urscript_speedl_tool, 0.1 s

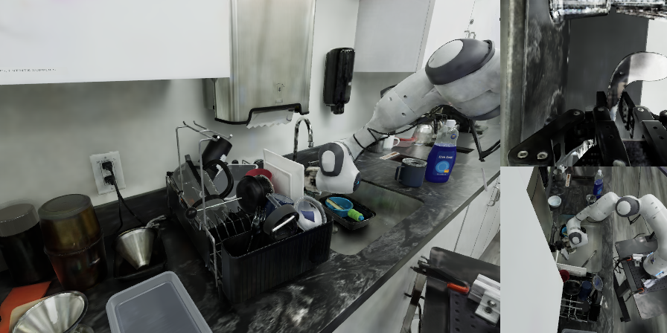R 81 408 988, -78 18 60, -15 -98 9, 18. Camera 622, 0 35 94, 100 1 0

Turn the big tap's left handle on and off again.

speedl(in_tool([0.000, -0.003, -0.006, 0.00, 0.11, -0.03]), a=5)
rq_move(255)
